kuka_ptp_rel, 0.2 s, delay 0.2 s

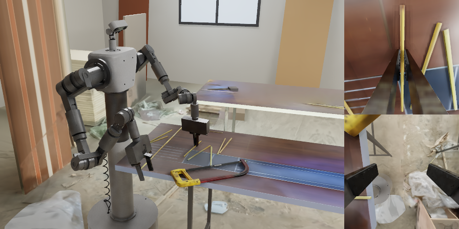R joints 121 -70 -82 -115 22 130 1, 400 -438 59, 27 -1 -96, -1 -100 1, 94. L joints -134 -115 150 -56 -22 104 -143, 519 43 24, 3 13 -99, 99 -16 1, 6. Camera 984 -1680 867, -32 88 -34, 94 34 0

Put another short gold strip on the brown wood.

R: GRIP(93.4)
L: PTP_REL {A1 -0.04, A2 7.28, A3 1.72, A4 -9.79, A5 -3.11, A6 1.51, A7 12.42}
L: GRIP(0.0)
